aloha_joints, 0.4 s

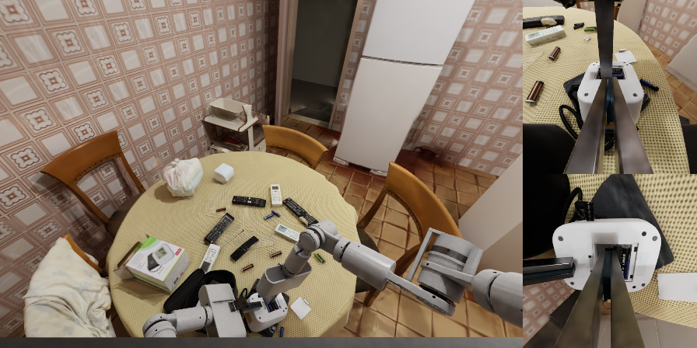R joints -50 96 32 -45 52 69 13, 343 -26 54, -13 31 -94, 39 -86 -34, 0. L joints -78 -88 144 -93 -8 33 20, 318 15 76, 33 -73 -60, -91 -42 0, 0. Torso joints 425. Base. Camera 56 -1 879, 75 0 -66, 0 -100 0
[-1.361, -1.530, 2.516, -1.621, -0.134, 0.568, 0.355, 0.00, -0.865, 1.672, 0.556, -0.783, 0.902, 1.212, 0.229, 0.00, 0.425, 0.000, 0.000, 0.000]

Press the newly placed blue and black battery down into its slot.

[-1.361, -1.530, 2.516, -1.621, -0.135, 0.567, 0.355, 0.00, -0.863, 1.639, 0.536, -0.886, 0.901, 1.260, 0.311, 0.21, 0.425, 0.000, 0.000, 0.001]
